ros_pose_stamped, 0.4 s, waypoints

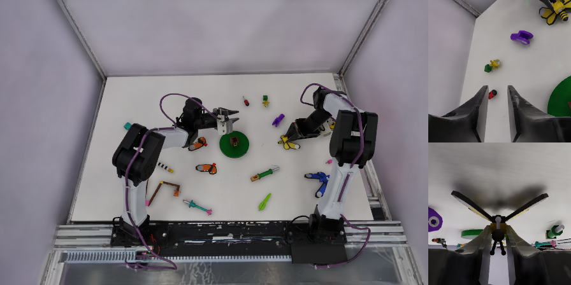R 371 -264 34, -8 37 -93, -97 -22 -1, 17. L 417 -46 139, 20 -97 -13, -72 -5 -69, 22. Camera -150 17 968, 48 2 -88, -1 -100 -3
right_pose: {position: {x: 0.3708, y: -0.2640, z: 0.0342}, orientation: {x: -0.768, y: 0.611, z: 0.147, w: 0.122}}
right_gripper: {position: 0.0174}
left_pose: {position: {x: 0.4171, y: -0.0459, z: 0.1390}, orientation: {x: 0.358, y: -0.660, z: 0.631, w: 0.194}}
left_gripper: {position: 0.0219}

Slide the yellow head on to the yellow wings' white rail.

right_pose: {position: {x: 0.3687, y: -0.2649, z: 0.0336}, orientation: {x: -0.768, y: 0.611, z: 0.150, w: 0.120}}
right_gripper: {position: 0.0301}
left_pose: {position: {x: 0.4171, y: -0.0459, z: 0.1391}, orientation: {x: 0.357, y: -0.660, z: 0.632, w: 0.193}}
left_gripper: {position: 0.0225}
